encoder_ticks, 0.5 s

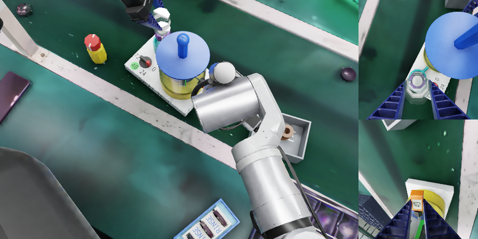R joints -79 -16 70 -65 -60 56 61, 468 123 103, 32 28 -91, -93 -9 -35, 22. L joints -41 64 -21 -70 89 73 141, 481 335 160, 30 -41 -86, -81 -59 1, 42. Camera 188 -68 869, 21 24 -95, 75 -66 0
1145,1868,2844,1308,1364,2682,2740,22,1581,2771,1811,1247,3056,2877,3652,42

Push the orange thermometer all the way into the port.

1143,1871,2846,1310,1364,2681,2741,39,1581,2771,1811,1247,3056,2877,3652,30
